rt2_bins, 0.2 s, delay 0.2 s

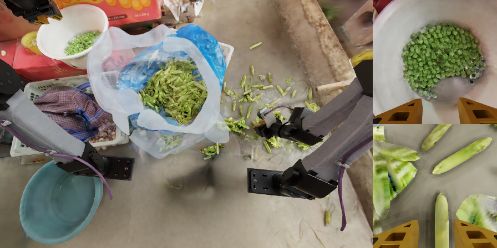R 253 -316 33, 41 40 -82, 69 -72 0, 28. L 446 477 408, 38 20 -90, 46 -89 -1, 28. Camera 25 -16 737, 28 7 -96, 9 -99 -5

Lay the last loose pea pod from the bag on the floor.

0 135 129 168 126 131 95 179 128 128 128 128 128 128 179
